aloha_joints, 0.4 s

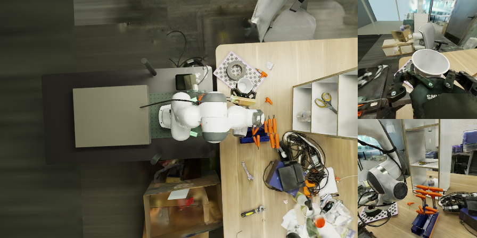R joints -1 13 0 -153 93 117 14, 382 192 210, 15 90 -42, 99 -16 1, 80. Camera 44 -2 1996, -4 -1 -100, 100 -1 -4
[-0.023, 0.227, -0.004, -2.676, 1.618, 2.034, 0.240, 1.00]

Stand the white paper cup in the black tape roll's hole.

[0.065, 0.328, 0.081, -2.598, 1.715, 2.084, 0.219, 1.00]
